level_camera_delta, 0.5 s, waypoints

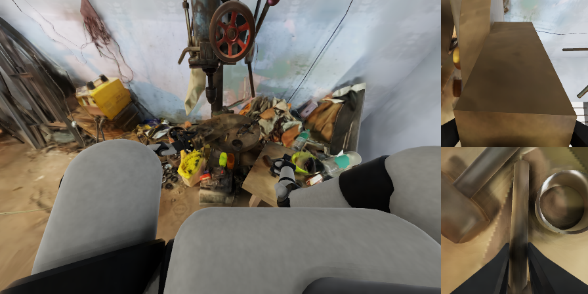R 387 731 477, 19 85 49, 82 13 -55, 18. L -132 456 515, 79 -1 61, -2 -100 1, 60. Base. Camera 756, 0 72 69, 100 0 0

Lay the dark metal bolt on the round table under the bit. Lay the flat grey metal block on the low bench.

R499506496499500500511 L500500500500500501459 B500500500
